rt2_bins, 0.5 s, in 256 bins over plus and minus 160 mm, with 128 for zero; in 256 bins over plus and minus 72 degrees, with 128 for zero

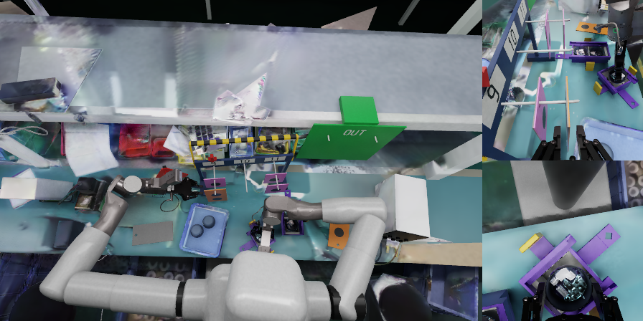R 214 -53 66, -22 5 -97, 18 98 1, 61. L 366 210 234, 9 -86 -51, -99 -11 0, 20. Camera 77 54 1222, 39 -1 -92, 2 -100 2

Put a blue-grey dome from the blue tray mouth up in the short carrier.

0 128 128 120 128 128 128 79 128 128 128 128 128 128 184
